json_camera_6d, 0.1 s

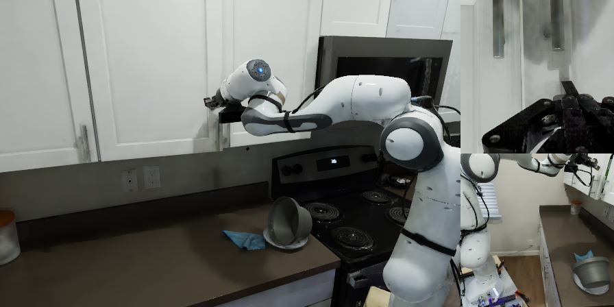R -65 -175 1111, -42 16 89, -88 15 -45, 0. Camera 794, 0 -95 -30
{"arm": {"position": [-0.065, -0.175, 1.111], "rotation": [0.201, 0.977, -0.077, -0.883, 0.146, -0.447], "gripper": 0.000}}

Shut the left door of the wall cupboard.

{"arm": {"position": [-0.068, -0.184, 1.130], "rotation": [0.196, 0.978, -0.077, -0.878, 0.140, -0.457], "gripper": 0.000}}
